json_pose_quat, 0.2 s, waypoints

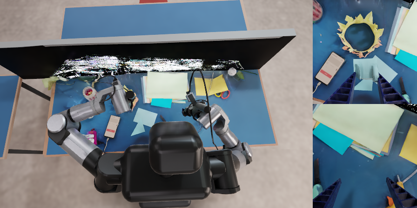R 347 -185 153, 49 22 -84, 44 -90 2, 82. L 372 201 239, 33 8 -94, 33 -94 4, 39. Camera 47 25 1209, 29 0 -96, -4 -100 -1
{"right": {"position": [0.347, -0.185, 0.153], "rotation": [0.052, -0.935, -0.218, -0.274], "gripper": 0.082}, "left": {"position": [0.372, 0.201, 0.239], "rotation": [0.011, -0.971, -0.167, -0.171], "gripper": 0.039}}

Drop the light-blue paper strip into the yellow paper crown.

{"right": {"position": [0.320, -0.166, 0.144], "rotation": [0.048, -0.938, -0.238, -0.248], "gripper": 0.081}, "left": {"position": [0.403, 0.218, 0.245], "rotation": [0.023, -0.970, -0.178, -0.162], "gripper": 0.000}}
